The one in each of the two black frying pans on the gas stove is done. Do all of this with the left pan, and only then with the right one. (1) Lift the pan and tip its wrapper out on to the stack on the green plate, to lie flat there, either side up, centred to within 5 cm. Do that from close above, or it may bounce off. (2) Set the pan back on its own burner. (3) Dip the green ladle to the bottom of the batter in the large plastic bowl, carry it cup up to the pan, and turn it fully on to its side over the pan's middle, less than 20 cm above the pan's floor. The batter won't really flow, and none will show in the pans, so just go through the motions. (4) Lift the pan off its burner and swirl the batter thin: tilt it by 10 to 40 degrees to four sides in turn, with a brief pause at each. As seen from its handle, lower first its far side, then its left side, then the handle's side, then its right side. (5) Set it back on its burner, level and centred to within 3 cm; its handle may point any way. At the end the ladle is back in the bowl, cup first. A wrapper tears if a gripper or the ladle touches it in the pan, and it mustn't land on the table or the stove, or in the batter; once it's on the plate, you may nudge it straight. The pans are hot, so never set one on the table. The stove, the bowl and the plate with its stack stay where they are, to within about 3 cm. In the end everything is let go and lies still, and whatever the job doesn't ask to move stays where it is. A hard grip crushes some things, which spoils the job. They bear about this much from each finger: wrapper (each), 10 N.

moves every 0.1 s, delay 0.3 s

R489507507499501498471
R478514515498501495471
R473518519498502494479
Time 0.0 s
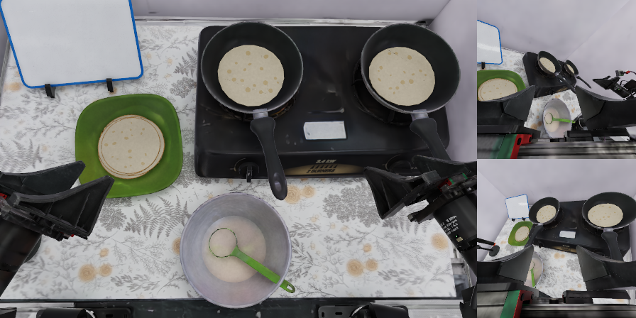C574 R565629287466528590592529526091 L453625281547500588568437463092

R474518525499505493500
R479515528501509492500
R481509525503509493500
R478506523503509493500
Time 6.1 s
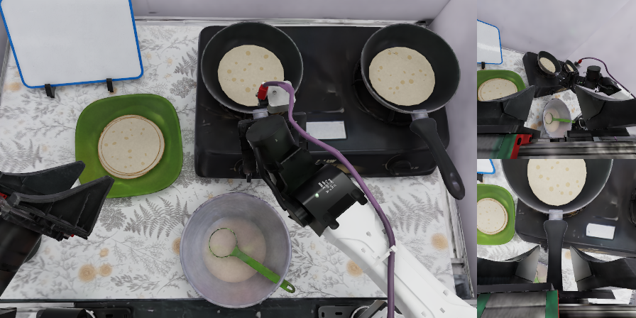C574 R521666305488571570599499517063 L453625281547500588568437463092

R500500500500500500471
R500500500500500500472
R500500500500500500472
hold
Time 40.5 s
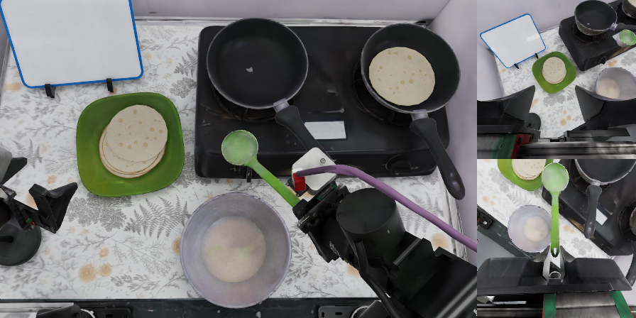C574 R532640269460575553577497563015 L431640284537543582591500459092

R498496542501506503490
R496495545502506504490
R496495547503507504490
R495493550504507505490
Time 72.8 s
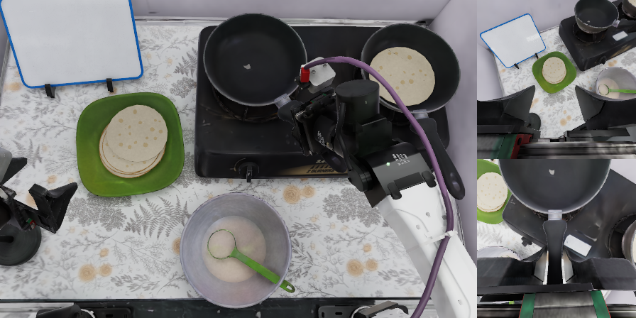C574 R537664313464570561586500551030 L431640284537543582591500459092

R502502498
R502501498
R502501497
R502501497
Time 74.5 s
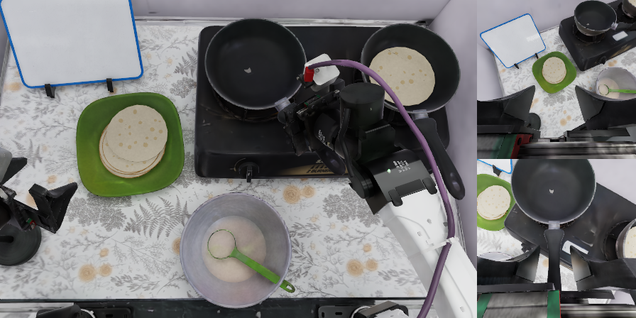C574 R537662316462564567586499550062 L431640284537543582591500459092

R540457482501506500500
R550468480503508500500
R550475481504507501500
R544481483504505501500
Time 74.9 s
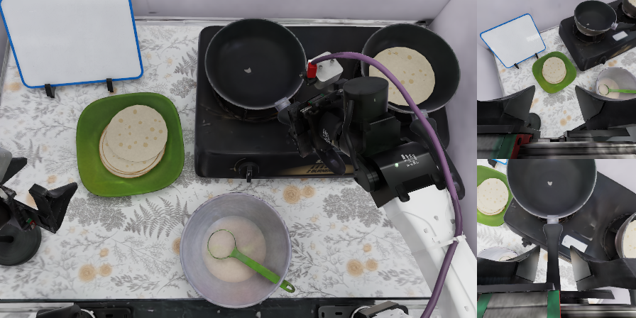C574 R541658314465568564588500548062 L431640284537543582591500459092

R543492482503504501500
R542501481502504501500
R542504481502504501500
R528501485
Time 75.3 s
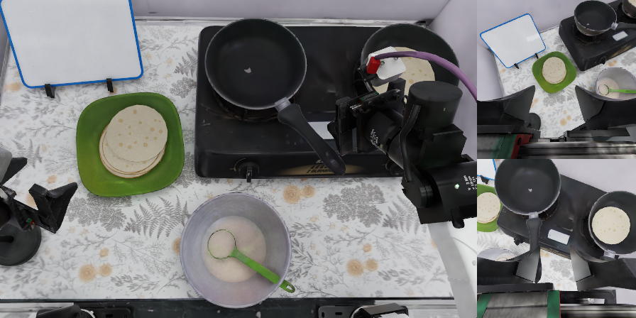C574 R557648312472562573593499536062 L431640284537543582591500459092

R527497487504501500500
R528497486505501501500
R535499484506503501500
R529499486505502501500
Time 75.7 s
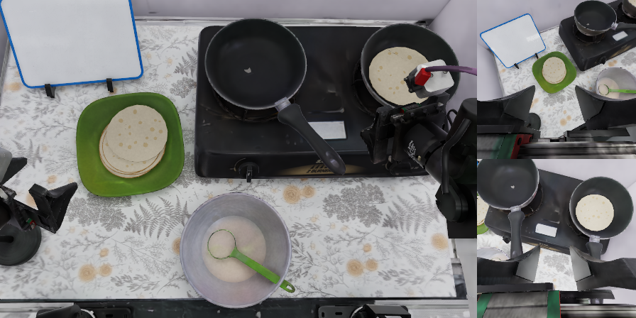C574 R571648308479560577596499527062 L431640284537543582591500459092

R526498486506501500500
R526499486506500501500
R531502483505501501500
R526501485505501500500
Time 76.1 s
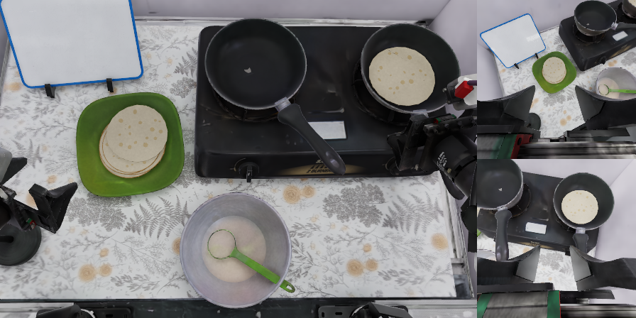C574 R583647305484556581598500519062 L431640284537543582591500459092

R519500487505499500500
R513501489504498500500
R513501490504498501500
R512502490503499500500
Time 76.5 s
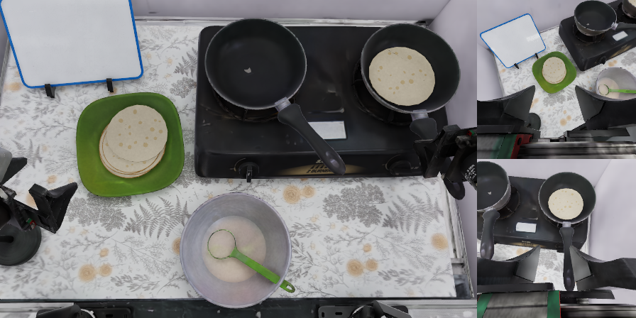C574 R595646302490552585599500512062 L431640284537543582591500459092

R507502491503498500500
R504502492502497500500
R503502493502497500500
R503502493502497500500
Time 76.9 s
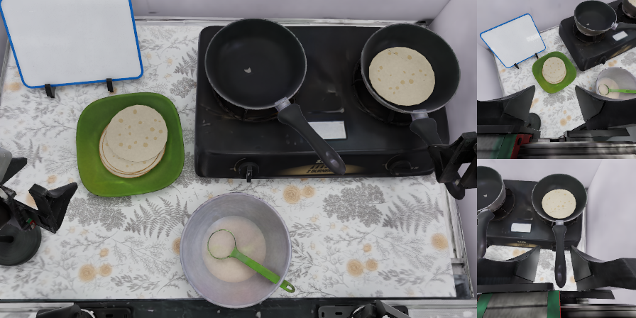C574 R601646300492550586600500509062 L431640284537543582591500459092

R502503493502497500500
R503504493
R500504494501497500500
R497503495
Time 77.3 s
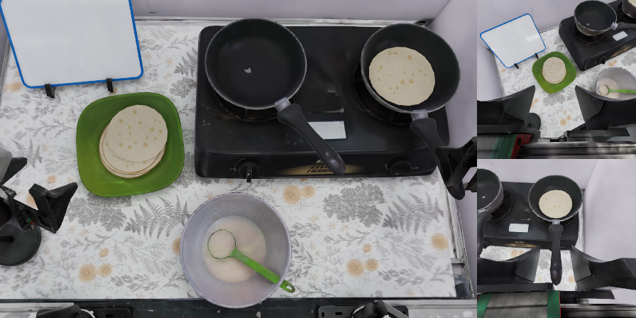C574 R604646298493548588600500508062 L431640284537543582591500459092

R494504496500497500500
R494504496500497500500
R494504496500497500500
R494504496500497500500
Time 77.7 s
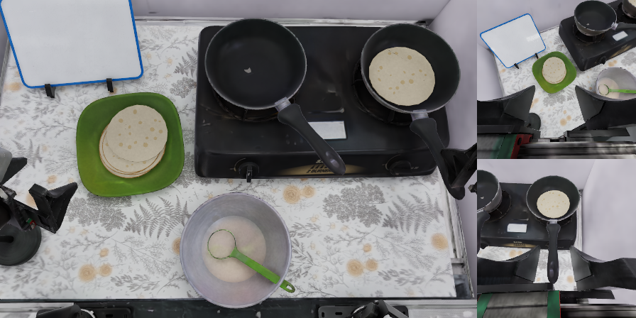C574 R606645298493547588600500507062 L431640284537543582591500459092

R495504496
R497502498
R498501499
hold
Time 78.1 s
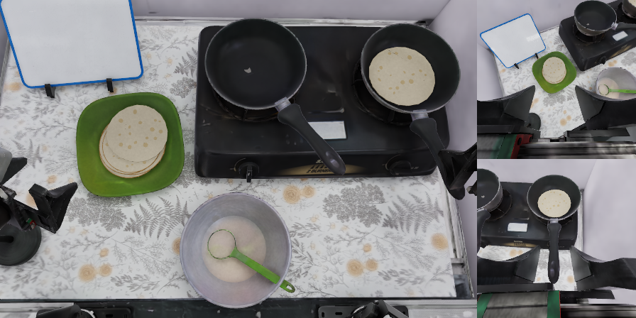C574 R605646297492547588600501509062 L431640284537543582591500459092

hold
hold
R500514507492500500500
R500528514485500499500
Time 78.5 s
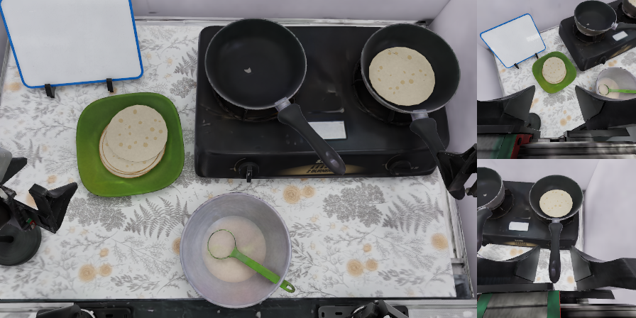C574 R604646297491546588599500510062 L431640284537543582591500459092

R501530515484501499500
R502530516483502498500
R504521512486503496500
R504515513488503495500
R504513511489502496500
R504512508491502496500
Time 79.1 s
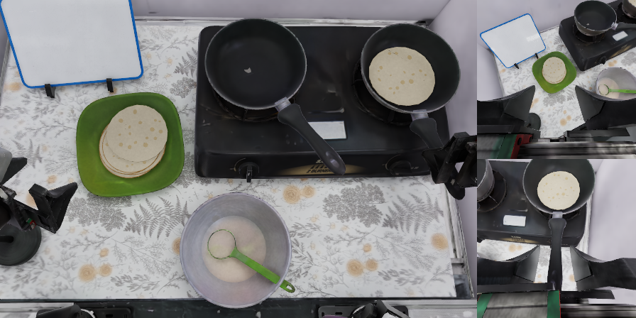C574 R603657301488559580599503512062 L431640284537543582591500459092

R504509506494502497500
R503506505496502497500
R502506505497501497500
R502507506497501498500
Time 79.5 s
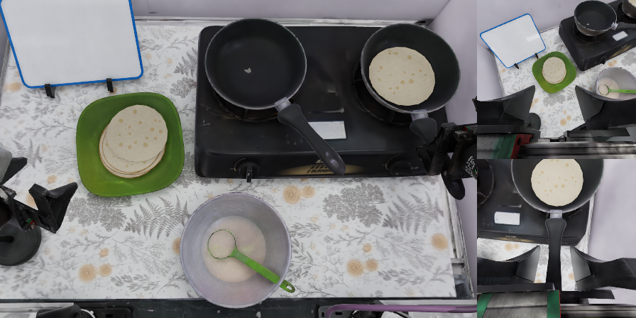C574 R603663304490567574599503511062 L431640284537543582591500459092

R502509507497501498500
R502510507497501498500
R502507507498501498500
R502505505
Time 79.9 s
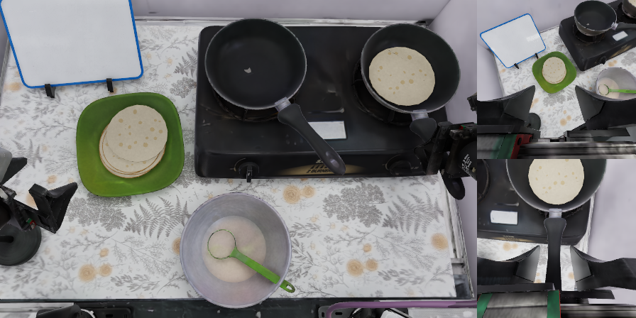C574 R603664304491568572599502511062 L431640284537543582591500459092

R502504504
R502504504
R501504504
R501504503
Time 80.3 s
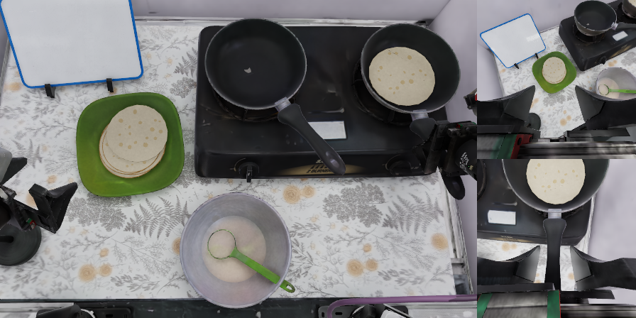C574 R604666305491569571599502511062 L431640284537543582591500459092

R501503503
R501501502
hold
R501498501
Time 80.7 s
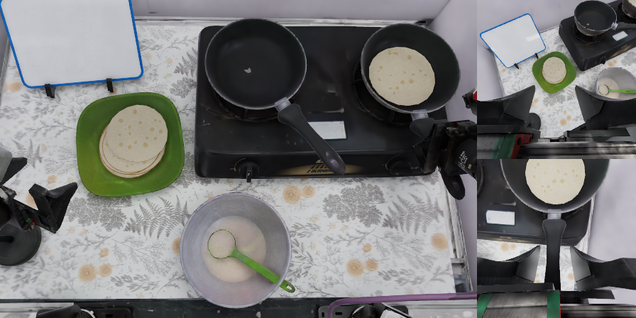C574 R604667306492570571599501511062 L431640284537543582591500459092

R500498501
R500498501
R500498501
R500498501
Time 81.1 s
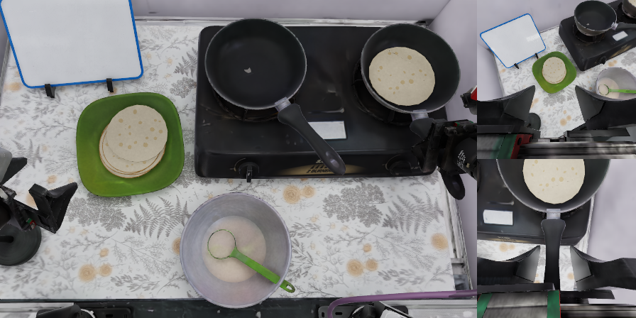C574 R604667306493571570599500510062 L431640284537543582591500459092

R500498501
R500498501
R500498501
R500498501
R500498501
R500498501
R500498501
R500498501
R500498501
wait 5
R499500500500500500460
R499500500500500500460
R499500500500500500460
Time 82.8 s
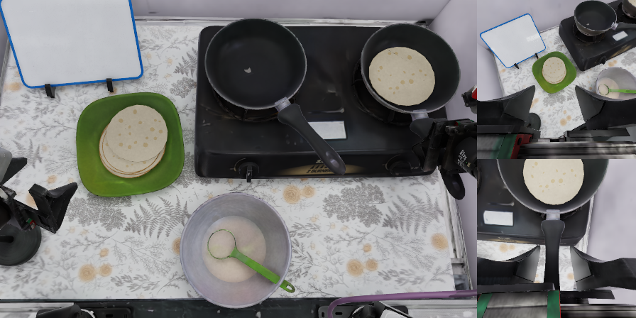C574 R604667306493570571600500510062 L431640284537543582591500459092

R500500499500500500472
R501500499500500500472
R500500499500500500472
hold
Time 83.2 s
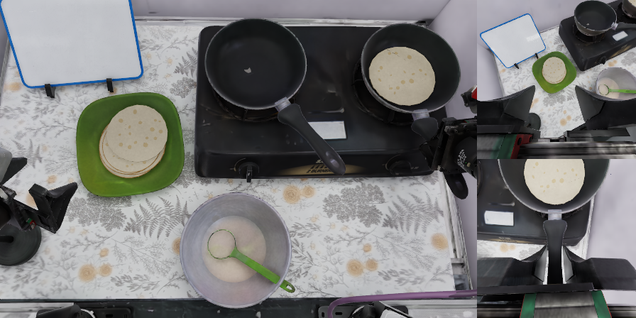C574 R604667306493570571599500510030 L431640284537543582591500459092

hold
R501485499502500500490
R501469499505500500490
R501455499507500500490
R501443500510499499490
R501435501513499499490
R503426506517498498490
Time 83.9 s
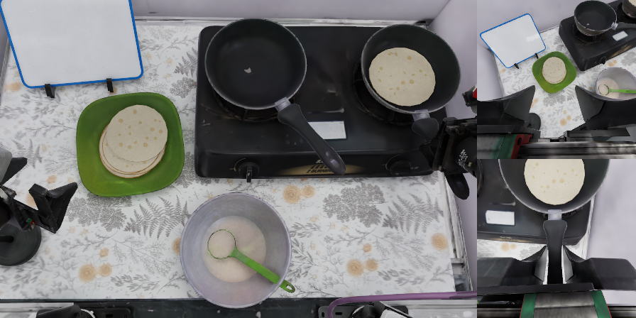C574 R604665306492571570600501510030 L431640284537543582591500459092

R503432512520498497490
R504438519522497496490
R503446524523496495490
R503448524523496495490
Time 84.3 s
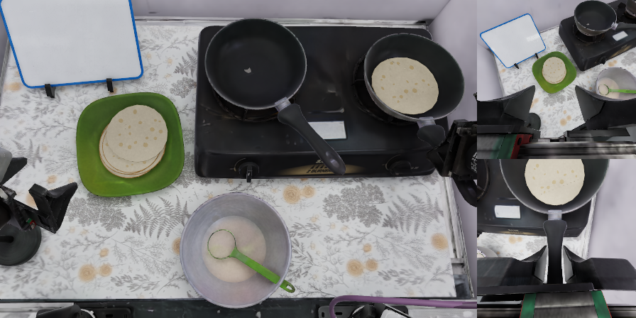C574 R603659300491576564600505507030 L431640284537543582591500459092

R503448526524496494490
R504447528525496494490
R505448529525496494490
R504453527524495494490
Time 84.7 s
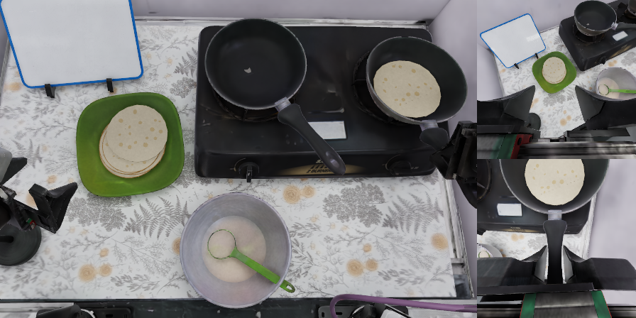C574 R603658298491578563600507506030 L431640284537543582591500459092

R502461524521495495490
R501470521518496495490
R502478519513497496490
R505486517510498496490
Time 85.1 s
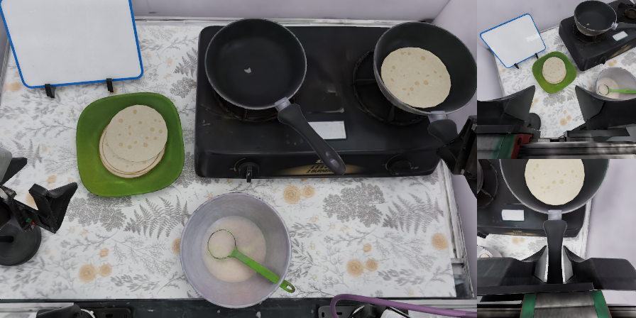C574 R604652300492572569600505507030 L431640284537543582591500459092

R507492514507500496490
R507496511505501496490
R506498509503501497490
R506499507502501497490
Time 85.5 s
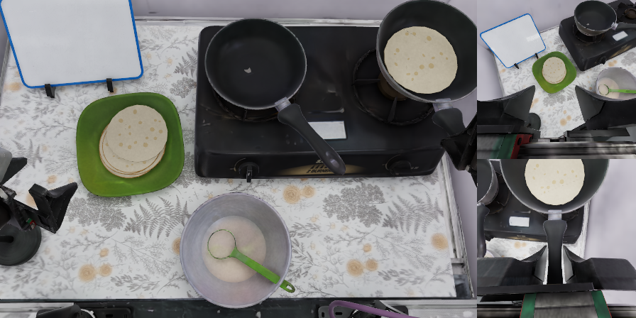C574 R602646303490565575599503511030 L431640284537543582591500459092

R506500506
R506500506
R492494508503499496490
R479488510504496495490
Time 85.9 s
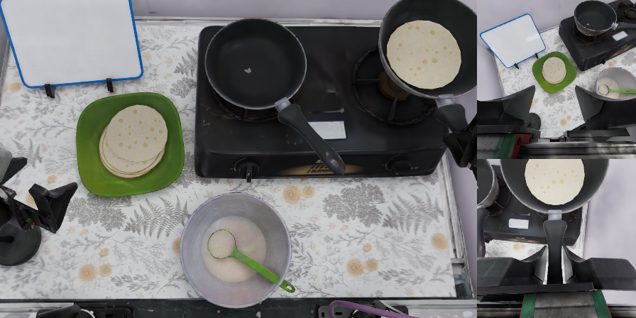C574 R603645304490563577599502511030 L431640284537543582591500459092

R466481512505494493490
R471480510506494495490
R471473509508495494490
R473467507509497494490
R469461508510498492490
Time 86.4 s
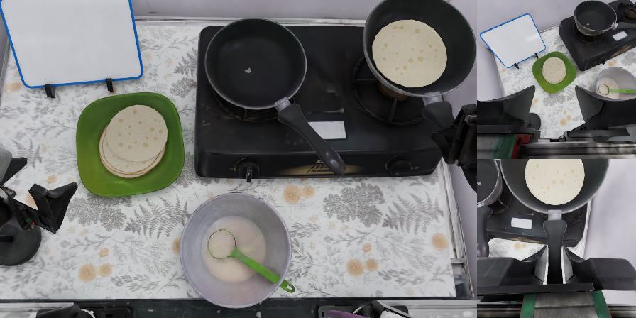C574 R596646306487565575599499517030 L431640284537543582591500459092

R475464506510499494490
R472465504509498494490
R473466503509499495490
R470465505508499494490
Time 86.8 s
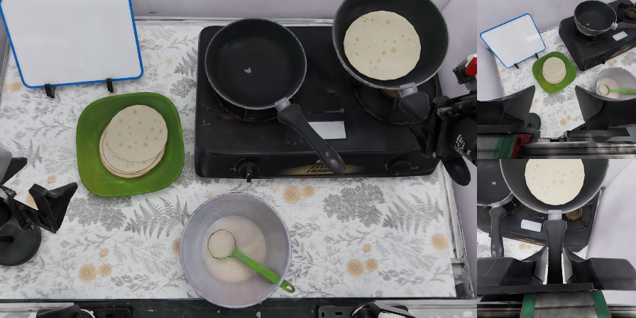C574 R585642309483564575597495526030 L431640284537543582591500459092

R478469505508501494490
R477470506508500495490
R477473509508501495490
R474474511507502494490
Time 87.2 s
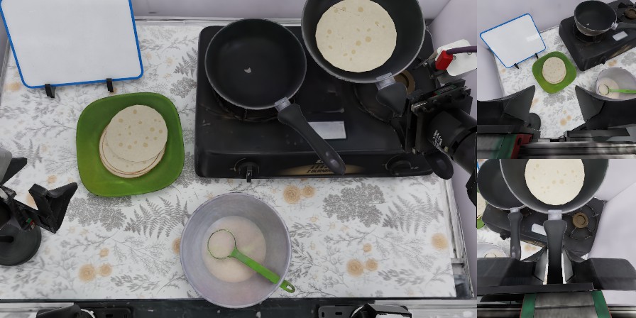C574 R573636309479561576594490534030 L431640284537543582591500459092

R480478512506503495490
R477480515506502494490
R477482516506502494490
R473481517507501493490
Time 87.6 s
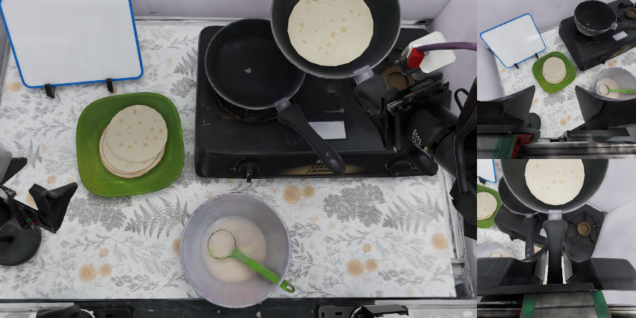C574 R562629309475558577590486541030 L431640284537543582591500459092

R468484519508499492490
R465486520509498492490
R466488521510497492490
R468492523511496491490
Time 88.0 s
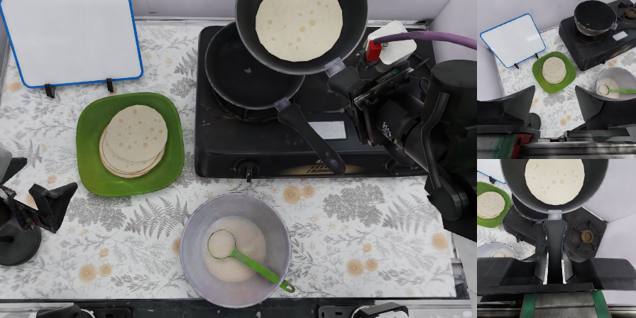C574 R550626311471559575586482548030 L431640284537543582591500459092

R469493526512496491490
R467493529514495491490
R478486529515499493490
R476483530517498494490
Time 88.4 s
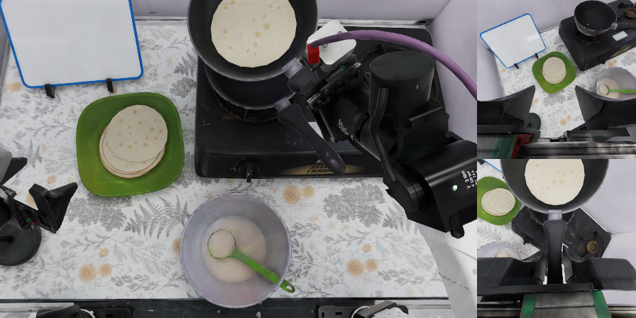C574 R536629312464561571578477559030 L431640284537543582591500459092

R473480530518497495490
R466480532519495495490
R472478530518497497490
R469481529517495497490
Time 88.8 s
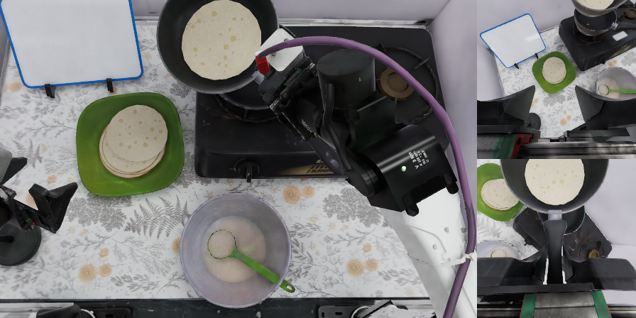C574 R526634314461564566568472567030 L431640284537543582591500459092

R468483528516495496490
R463484530516493495490
R470483527516496497490
R469488523516496497490
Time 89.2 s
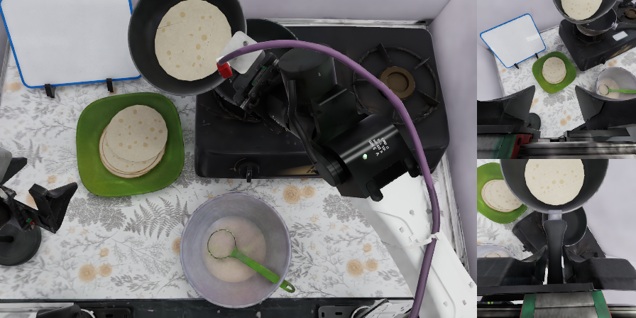C574 R515636318457563565559465573030 L431640284537543582591500459092

R472491519517496496490
R472491520517497496490
R477489520516499498490
R483493518516502499490
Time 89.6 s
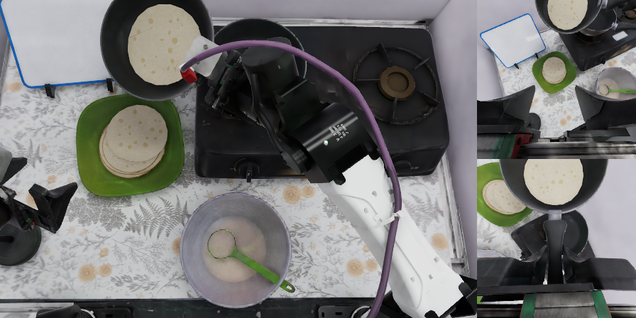C574 R505639321453563562548459578030 L431640284537543582591500459092

R490494515516504499490
R494493514517506500490
R497492512517507500490
R500486510516507501490
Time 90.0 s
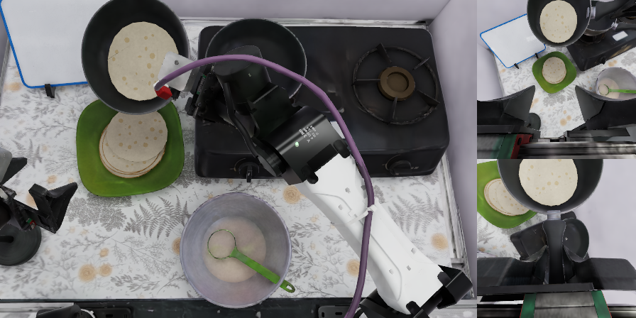C574 R497643321450562561538453580030 L431640284537543582591500459092

R502478510516507503490
R502471510517508504490
R502468510518508505490
R502467509518508505490
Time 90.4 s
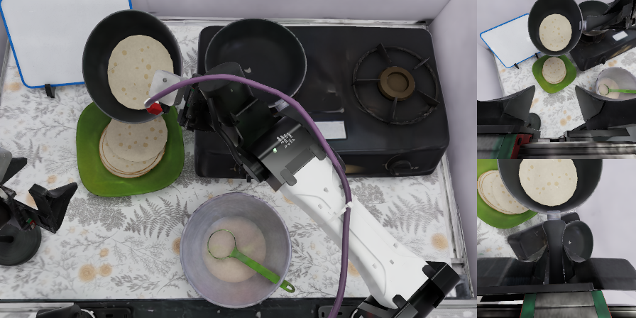C574 R493651321452563561534449579030 L431640284537543582591500459092

R504466508517508505490
R507462507515508505490
R509459508515509506490
R510457508515509507490
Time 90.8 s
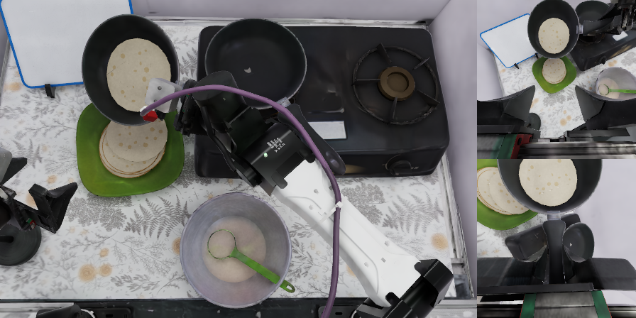C574 R491655322452562563532446578030 L431640284537543582591500459092

R510457509515509507490
R511458508514509506490
R510459508513508506490
R507463509512507506490
